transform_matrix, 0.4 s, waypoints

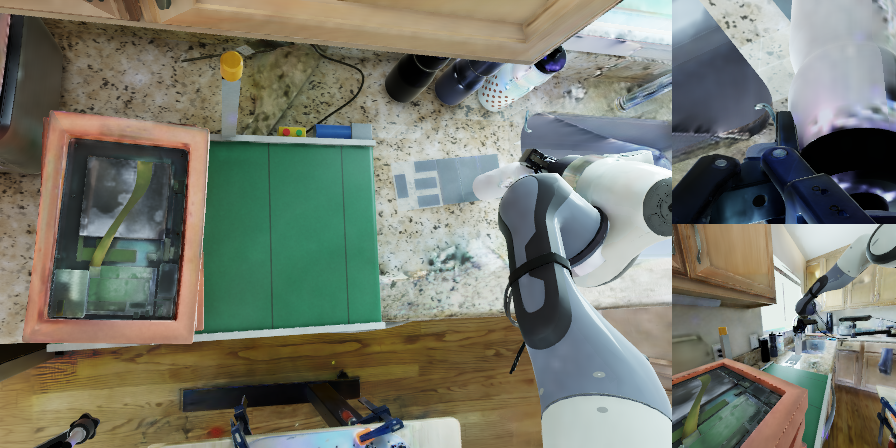R 646 -380 222, 36 -22 -91, 51 86 -1, 53. Camera 452 199 934, 13 -25 -96, -4 -97 24
matrix: -0.785 0.506 0.358 0.646 0.454 0.863 -0.223 -0.380 -0.422 -0.013 -0.907 0.222; gripper: 0.053

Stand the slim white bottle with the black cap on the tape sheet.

matrix: -0.796 0.484 0.363 0.687 0.442 0.875 -0.197 -0.398 -0.413 0.004 -0.911 0.197; gripper: 0.013
